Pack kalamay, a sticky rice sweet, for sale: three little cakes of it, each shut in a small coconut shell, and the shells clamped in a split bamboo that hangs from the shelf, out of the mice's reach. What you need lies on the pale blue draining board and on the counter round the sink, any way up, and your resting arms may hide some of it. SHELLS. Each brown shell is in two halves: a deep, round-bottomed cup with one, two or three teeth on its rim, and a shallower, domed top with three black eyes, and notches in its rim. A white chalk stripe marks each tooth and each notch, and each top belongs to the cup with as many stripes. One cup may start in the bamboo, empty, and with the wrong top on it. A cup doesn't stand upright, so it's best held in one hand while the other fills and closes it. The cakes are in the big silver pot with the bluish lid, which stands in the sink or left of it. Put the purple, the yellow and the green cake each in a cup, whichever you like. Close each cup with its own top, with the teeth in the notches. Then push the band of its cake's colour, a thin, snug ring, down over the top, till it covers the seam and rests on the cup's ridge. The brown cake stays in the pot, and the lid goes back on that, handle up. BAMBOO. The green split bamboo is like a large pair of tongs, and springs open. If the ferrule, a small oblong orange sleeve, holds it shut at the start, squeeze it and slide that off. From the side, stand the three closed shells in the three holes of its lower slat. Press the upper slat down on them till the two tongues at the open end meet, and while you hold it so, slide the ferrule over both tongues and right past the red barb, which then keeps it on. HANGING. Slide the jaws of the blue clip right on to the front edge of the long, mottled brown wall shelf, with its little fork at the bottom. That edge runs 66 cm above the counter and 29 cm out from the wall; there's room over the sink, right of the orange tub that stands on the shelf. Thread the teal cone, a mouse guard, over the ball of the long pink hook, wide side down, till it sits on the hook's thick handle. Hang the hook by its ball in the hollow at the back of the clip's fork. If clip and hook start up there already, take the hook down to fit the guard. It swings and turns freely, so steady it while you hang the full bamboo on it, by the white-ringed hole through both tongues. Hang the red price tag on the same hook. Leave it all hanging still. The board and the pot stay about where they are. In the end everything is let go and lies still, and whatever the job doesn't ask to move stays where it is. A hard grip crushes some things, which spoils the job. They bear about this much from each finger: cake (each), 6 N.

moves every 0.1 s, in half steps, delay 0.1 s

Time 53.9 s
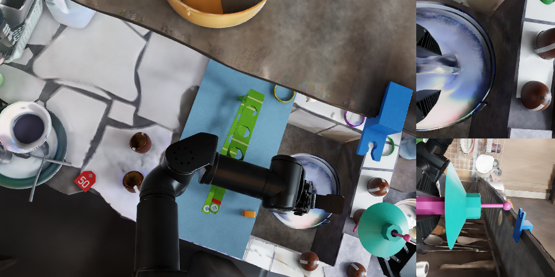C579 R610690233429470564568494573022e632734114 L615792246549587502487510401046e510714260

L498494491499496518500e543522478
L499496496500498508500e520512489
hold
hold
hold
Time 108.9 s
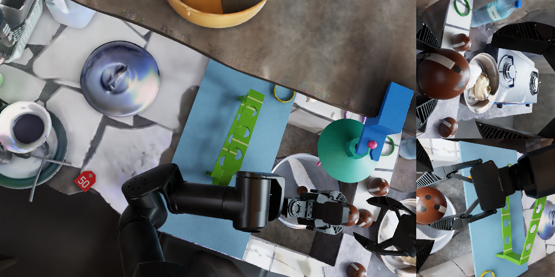C579 R621730235442576529546501589082e672712143 L622749235585551489485502401060e493736242

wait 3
R492500506500500506500e496508501
R472498528506502524500e481534508
R448492559512504551500e461568515
R429480581514510572500e442590524
R426464601515516585500e424600532
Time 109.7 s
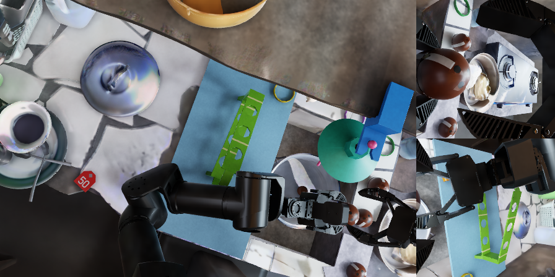C579 R610727245422551536547509588082e665722146 L622749235585551489485502401060e493736242

R438446610515520593500e411598539
R459440611511524594500e405586541
R480448602505526584500e409570538
R495462583501522566500e424550532
R503480552498514541500e451528520
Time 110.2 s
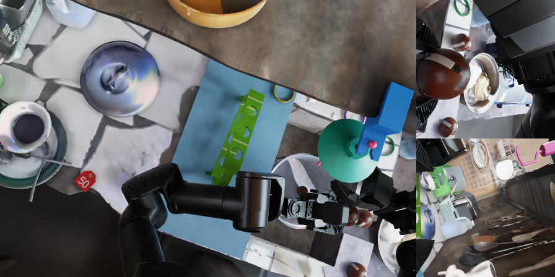C579 R600712270418483555546537581082e646741154 L622749235585551489485502401060e493736242

R504494524498506516500e481510510
R502498507
hold
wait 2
R505522520495504497500e500500508
R520574565479516486500e503498528
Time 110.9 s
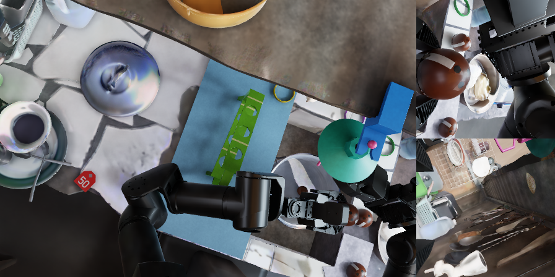C579 R601713275421479558547541578082e642743159 L622749235585551489485502401060e493736242

R544644615460530471500e506494555
R575702641446540455500e510486579
R611734638439546441500e513476594
R645732608437550432500e512468596
R674702568441550427500e511462592
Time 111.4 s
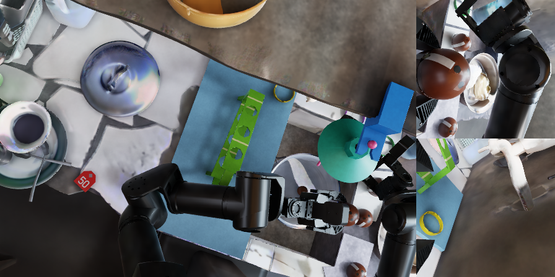C579 R626764306455543579588536531082e644739175 L622749235585551489485502401060e493736242

R682652533450542429500e510460581
R657594508461532442500e508464564
R600548497476520465500e504476540
R537516499491508485500e500490516
R506506500
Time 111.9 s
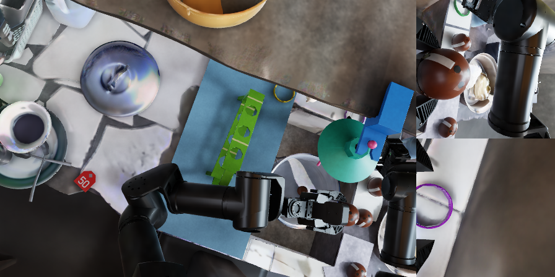C579 R659787309500574567600500501082e646732189 L622749235585551489485502401060e493736242

hold
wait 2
R497510505
R495518513
R496514509
R497512510
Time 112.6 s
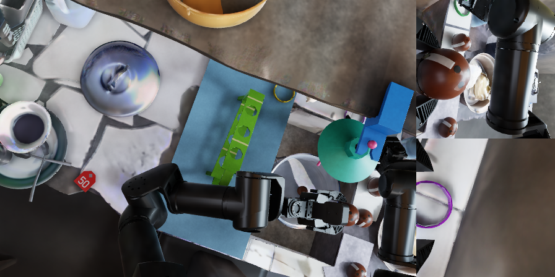C579 R658789311500574567600500500082e645732191 L622749235585551489485502401060e493736242

R499514512
R495514511
R497514510
R499512512
R499512510
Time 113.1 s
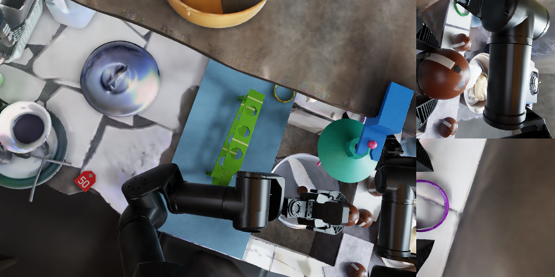C579 R657793314500574567600500500082e643731193 L622749235585551489485502401060e493736242

R500510508
R501504504500500500460
R500502500500500500460e508494500
R500500500500500500460e508494500
R504500499498500499460
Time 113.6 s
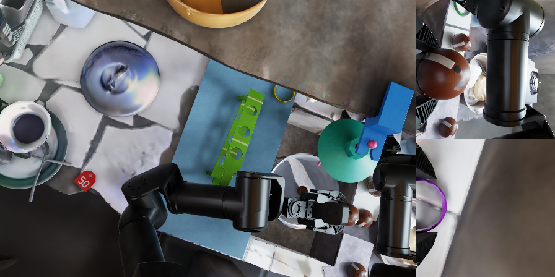C579 R657794315500574567600500500067e643730195 L622749235585551489485502401060e493736242

R502500499500500500460
R502500501500500500460
R500488500
R500476500
R501476502
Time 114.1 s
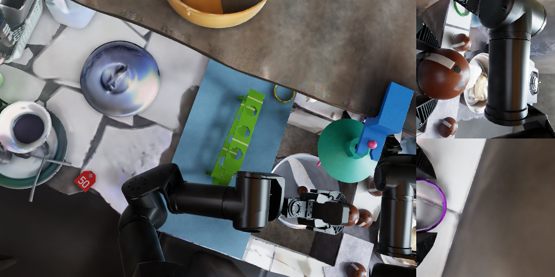C579 R657792314500575566600500501067e644730195 L622749235585551489485502401060e493736242

R503474503
R502472501
R503474503
R501486502
R502496499
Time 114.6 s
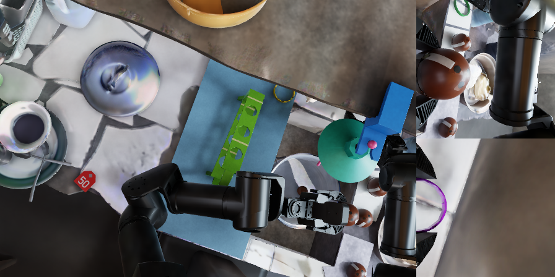C579 R657788315500574567600500501067e645729195 L622749235585551489485502401060e493736242

hold
hold
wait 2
R489492501503498505490e503500497
R458466503508490519490e505504489
R417424503516480535490e509506482
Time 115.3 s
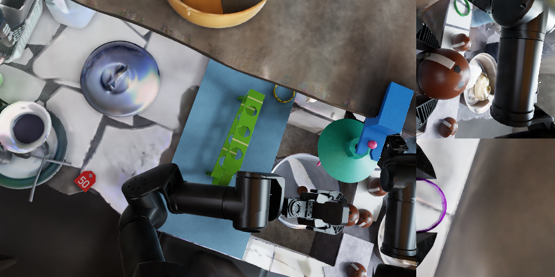C579 R653785315493573568600506504067e646730193 L622749235585551489485502401060e493736242

R387376497522470549490e513510472
R372336477529462555490e515510465
R369302449535456557490e517512459
R371286415536448551490e518512455
R385288385536446543490e517508457
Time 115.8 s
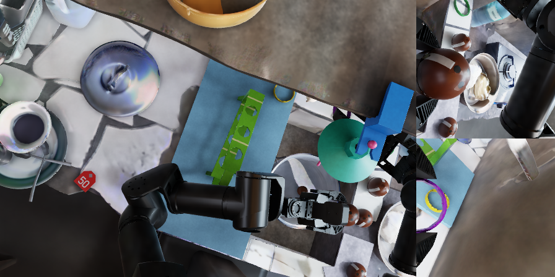C579 R619742305437537569577545545067e649732185 L622749235585551489485502401060e493736242

R403308365534448536490e514508460
R424348362526452525490e512506464
R443392384521462516490e509504473
R467438427513478507490e505502483
R487478470505492503490e502502492
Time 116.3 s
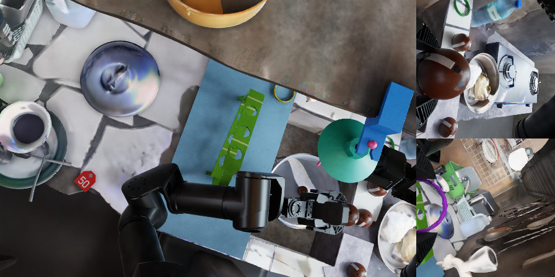C579 R601707275411508544543545578067e652733178 L622749235585551489485502401060e493736242

R500496492
R501500498
hold
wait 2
R508504494502500494490e508496492
R532522473507502479490e525492461
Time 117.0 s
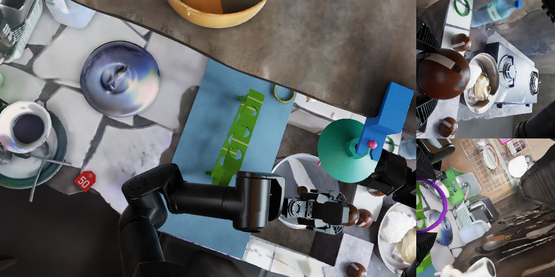C579 R601706274411508544543544579067e655732173 L622749235585551489485502401060e493736242

R555542446514502460490e545482423
R561558415518494445490e558466397
R552566389516482430490e560448388
R533570374509472424490e558434395
R517564372504464429490e550428412
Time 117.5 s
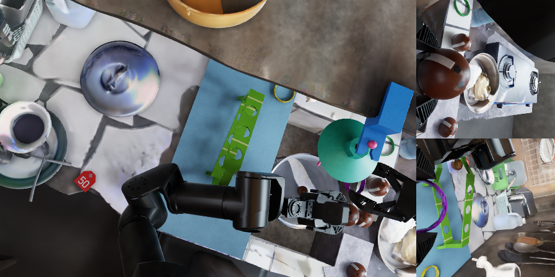C579 R614720252421547539547507588067e665724155 L622749235585551489485502401060e493736242

R508554389499464442490e535436437
R504534429497474464490e522456464
R499514471498490485490e509480488
R500504494
hold
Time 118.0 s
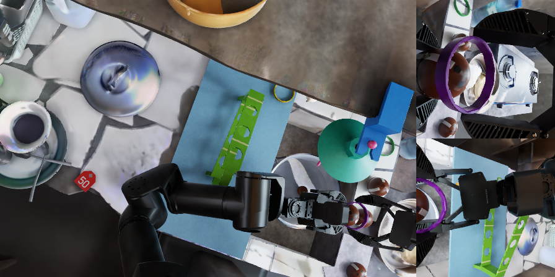C579 R615728236432569525531497595067e672714143 L622749235585551489485502401060e493736242

hold
hold
R506512500501500502490
R509524498
R507520498
R504520499499500504490
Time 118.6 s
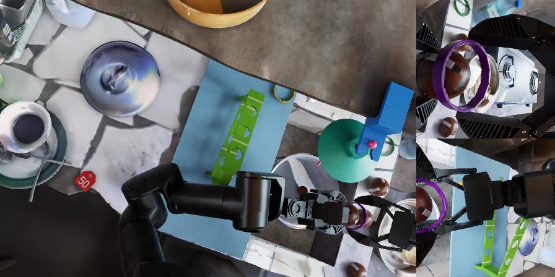C579 R616731236431568525531496595067e670715141 L622749235585551489485502401060e493736242

R506524502
R504520501499500504490
R500520500
R498526501
R498526501
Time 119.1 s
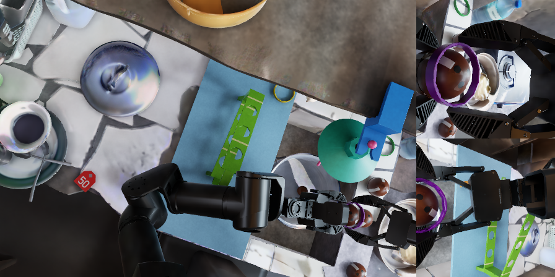C579 R617736236430567525530496595067e669716139 L622749235585551489485502401060e493736242

R498522501
R499518502
R499518502
R499518502
R500522500 L502496499
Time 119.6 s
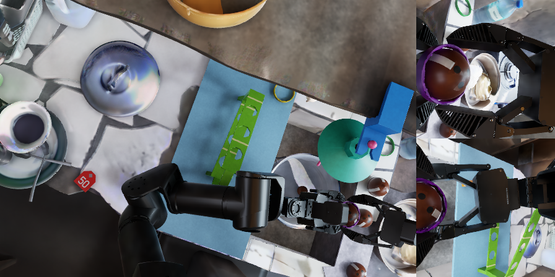C579 R616739236430567525530496595067e668718138 L622750235584552489486502401060e492736242

R502518501 L505492497
R502512501 L505488497
R502510501498502499516 L505488497
R502510501498502499516 L504488499
R502508499498502501514 L502492499
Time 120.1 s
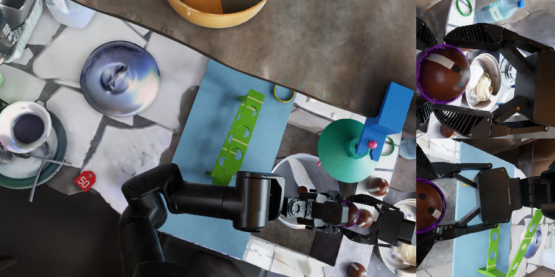C579 R616741236430567525530496595076e667718138 L623747235586550488485503401060e493736242

R502504499499502502506 L495512505
L495514503
L496512501
L496510501
L498506501
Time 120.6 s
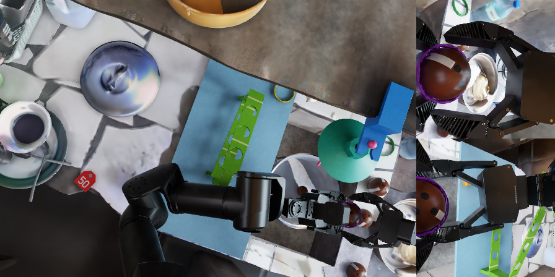C579 R616742236430566525531497595082e667718137 L622748235585551489485503401060e493736242

R504488499
R509478496
R507484496
R507482496
R508478494
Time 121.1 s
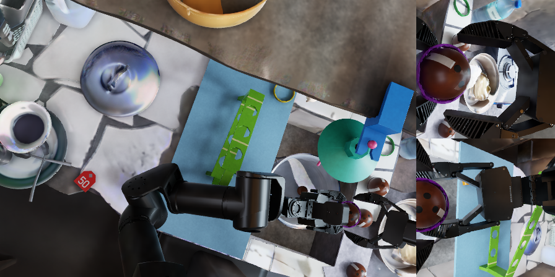C579 R618738236429566526531496595082e668717137 L622749235585551489485502401060e493736242

R507482496
R507482496
R510476494
R507482498
R507482498
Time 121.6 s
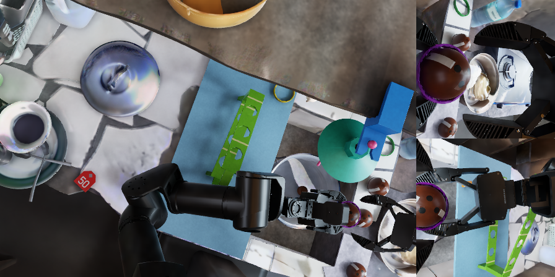C579 R620733235430566526531496595082e668716137 L622749235585551489485502401060e493736242

R508476494
R507480496
R502492499
hold
hold
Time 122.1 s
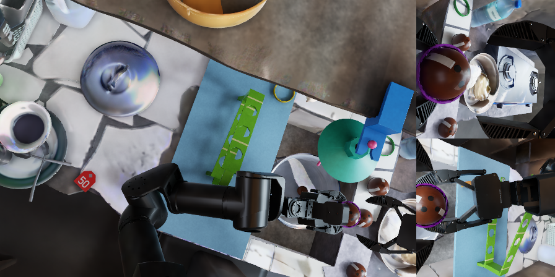C579 R621730234430566526531496595082e669716138 L622749235585551489485502401060e493736242

hold
R496510499
R493520502
R489526503498502501500
R491528504
R489526503
R488522505
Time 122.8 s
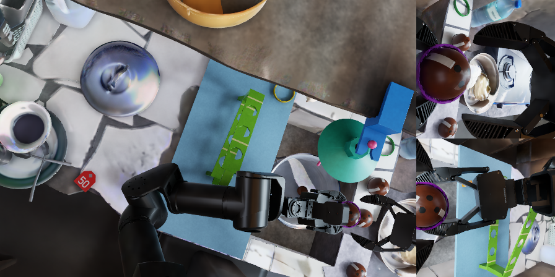C579 R619736235430566526532497595082e668717138 L622749235585551489485502401060e493736242

R486518505
R486514507
R491508504500502500460
R498502501500502500460
R499500502500500500460
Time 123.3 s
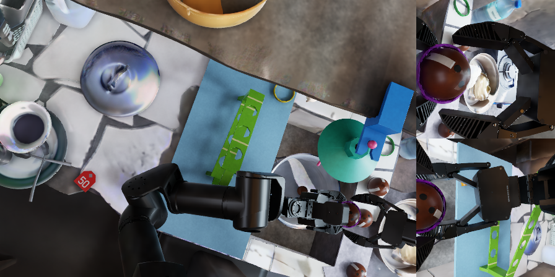C579 R617738236430566526532497595067e668718138 L622749235585552489485502401060e493736242

R499502502500500500460
R500502500500500500460
R502502501500500500460
R502504501
R500508500
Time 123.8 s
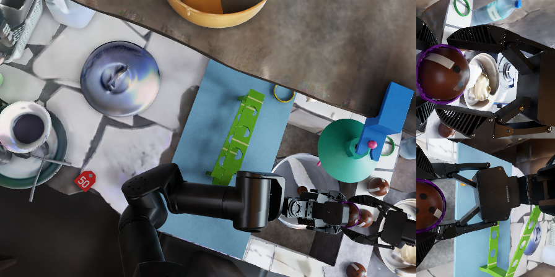C579 R617738236430566526532497595067e668718138 L622749235585551489485502401060e493736242

R500510500
R499512502
R499512502 L502496499
R500512500 L502494499
R500510500 L503492497
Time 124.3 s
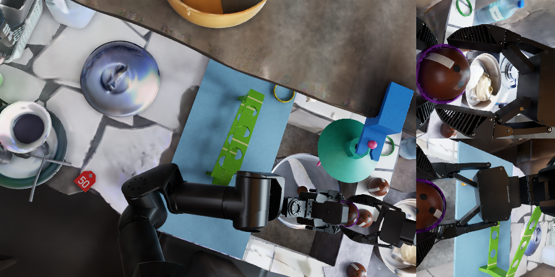C579 R616740236430566526532496595067e667718138 L622750235584553489486502401060e493736242

R502510501 L503492497
R502508499498502499516 L505492497
R502508499498502499516 L503492497
R501506498498502499514 L502494499
R498502499500500500506 L495514505
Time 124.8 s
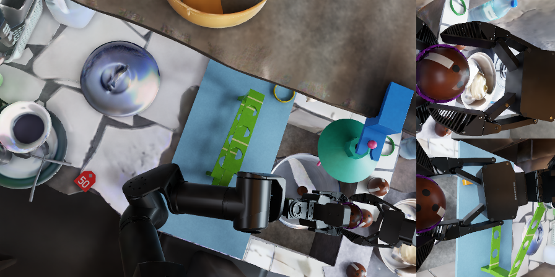C579 R617741236430567526533497594081e667718137 L623747234586550488485503401060e493736242

L495514505
L497508503
L497506503
L498504501
R504488499
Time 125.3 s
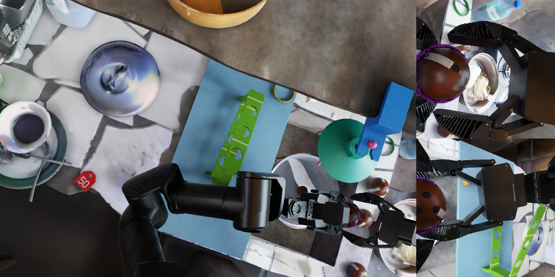C579 R616741236430567526533497594082e667718137 L622748235585551489485502401060e493736242

R509476496
R509478496
R509478498
R509474496
R509476496
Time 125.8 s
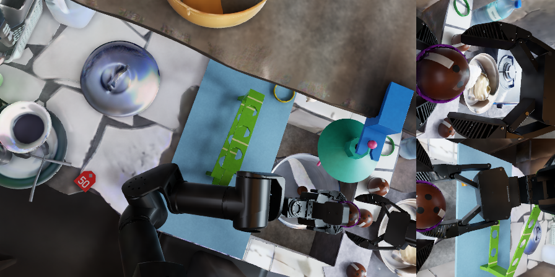C579 R618736235430566526533497594082e668717138 L622748235585551489485503401060e493736242

R509478496
R511474497
R511478499
R511478497
R510474494
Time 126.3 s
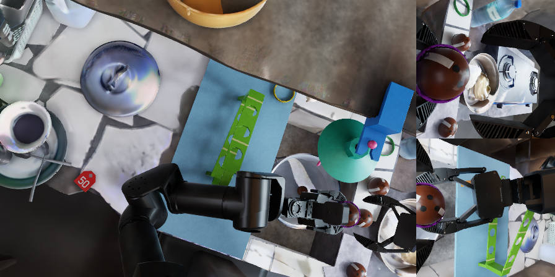C579 R620731235430566526533497595082e669715138 L622749235585551489485502401060e493736242

R509478496
R504488499
R501496498
hold
hold
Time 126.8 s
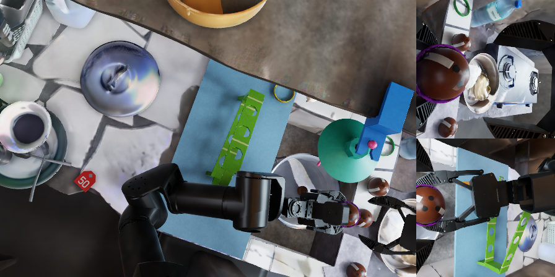C579 R622728234430566526533497594082e670715138 L622749235585551489485502401060e493736242

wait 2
R496510501
R493522502
R493522502
R493522502
R492526506
R493522504
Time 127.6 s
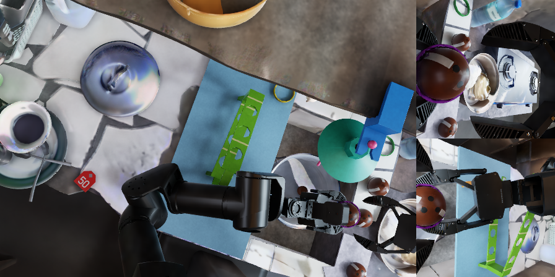C579 R620733235430567526532497595082e669716138 L622749235585551489485502401060e493736242

R491522504
R490524506
R493518504
R491514504
R488514507
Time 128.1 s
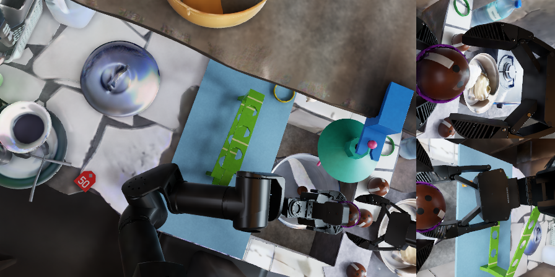C579 R618738235430567526533497595082e668717137 L622749235585551489485502401060e493736242

R490510506502500501460
R495502503502500501460
R498500501500500500460
R498500501500500500460
R498500501500500500460
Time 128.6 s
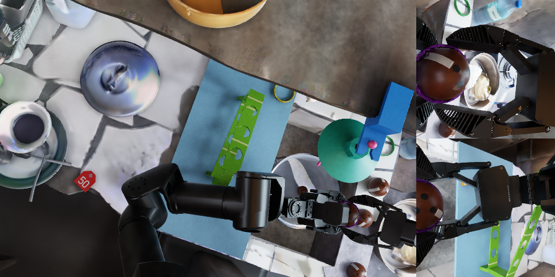C579 R616739236430567526533497594067e667718138 L622749235585552489485502401060e493736242

R500500500500500500460
R500502500501500504490
R500504500502500509490
R500506500501500513490
R502508499501500513490
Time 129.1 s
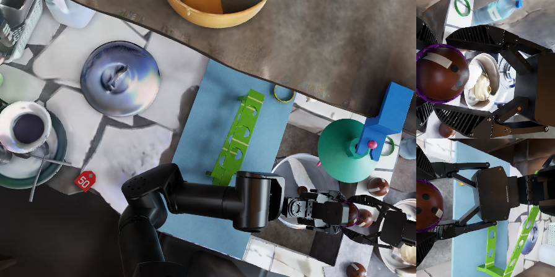C579 R616739236427563527532497595067e666720137 L622749235585552489486502401060e493736242

R504508499499502512490 L502496499
R506508500499502512490 L502494499
R506506500499500512490 L502494499
R506508500499502512490 L502494499
R506508500499502512490 L502494499
